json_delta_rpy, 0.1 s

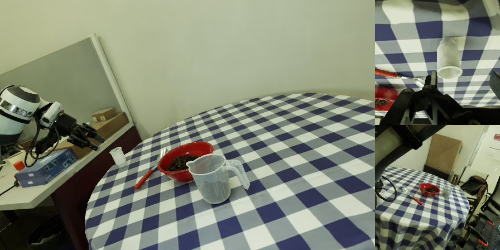R 596 366 102, 35 -48 -80, 83 56 2, 70. Camera 119 -386 329, 77 56 -31, 47 -82 -32

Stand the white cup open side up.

{"arm": {"position": {"x": 0.2, "y": -0.4, "z": -0.4}, "grip": 0.79}}
